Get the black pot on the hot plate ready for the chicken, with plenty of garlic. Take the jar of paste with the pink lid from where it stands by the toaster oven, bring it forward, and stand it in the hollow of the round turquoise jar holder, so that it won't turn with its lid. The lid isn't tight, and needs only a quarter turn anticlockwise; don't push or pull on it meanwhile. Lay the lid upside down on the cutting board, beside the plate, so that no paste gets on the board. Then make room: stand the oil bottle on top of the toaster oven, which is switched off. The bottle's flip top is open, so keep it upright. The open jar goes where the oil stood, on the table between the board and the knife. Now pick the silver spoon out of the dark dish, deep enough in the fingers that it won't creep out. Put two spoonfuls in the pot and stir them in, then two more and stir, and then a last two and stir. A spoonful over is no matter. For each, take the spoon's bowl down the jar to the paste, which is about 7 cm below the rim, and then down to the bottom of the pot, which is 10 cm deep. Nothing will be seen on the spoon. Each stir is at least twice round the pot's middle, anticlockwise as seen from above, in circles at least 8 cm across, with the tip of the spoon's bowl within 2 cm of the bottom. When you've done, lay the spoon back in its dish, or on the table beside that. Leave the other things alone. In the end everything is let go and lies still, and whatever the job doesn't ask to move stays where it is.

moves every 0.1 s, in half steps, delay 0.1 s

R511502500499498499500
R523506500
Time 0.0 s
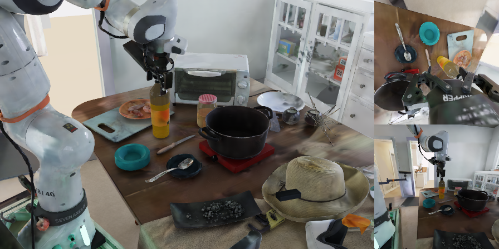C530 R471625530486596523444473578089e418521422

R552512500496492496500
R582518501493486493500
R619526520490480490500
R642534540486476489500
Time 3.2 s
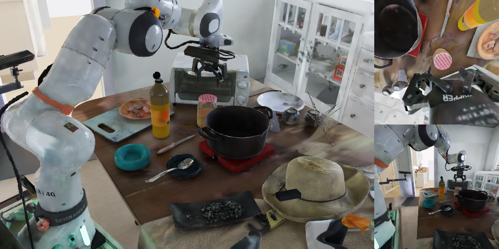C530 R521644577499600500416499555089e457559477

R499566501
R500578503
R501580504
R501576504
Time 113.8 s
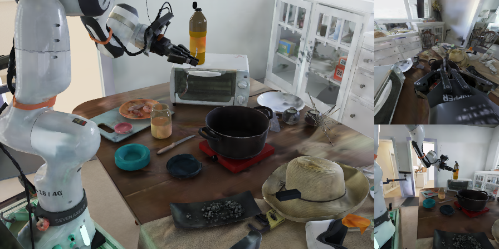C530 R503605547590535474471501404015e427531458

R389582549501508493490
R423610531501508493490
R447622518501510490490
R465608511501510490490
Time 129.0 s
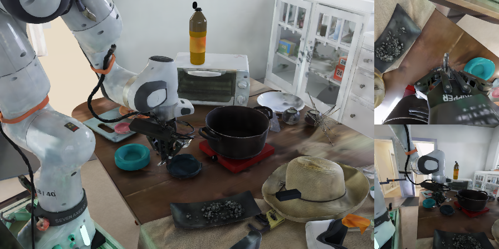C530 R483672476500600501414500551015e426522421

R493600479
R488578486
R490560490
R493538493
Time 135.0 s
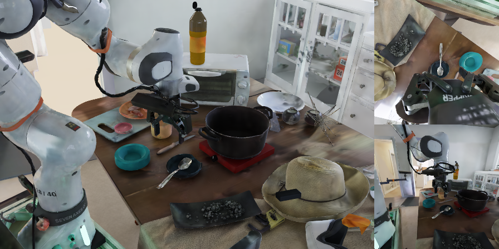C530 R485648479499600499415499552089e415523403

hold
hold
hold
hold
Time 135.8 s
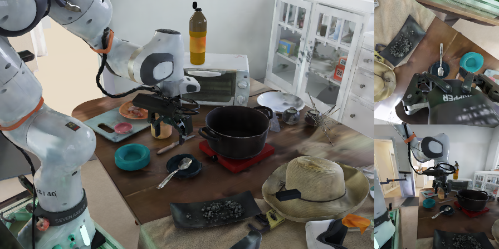C530 R485648479499600498415500552089e416522404

hold
hold
hold
hold
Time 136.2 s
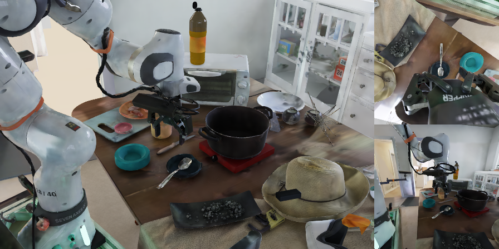C530 R485648479499600498415500552089e416522404

hold
hold
hold
hold
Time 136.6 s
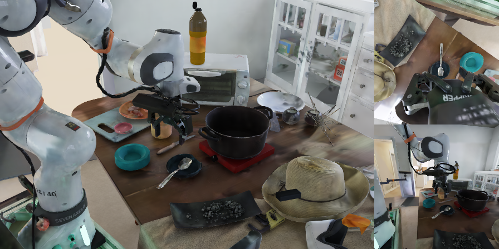C530 R485648479499600498415500552089e416522404

done
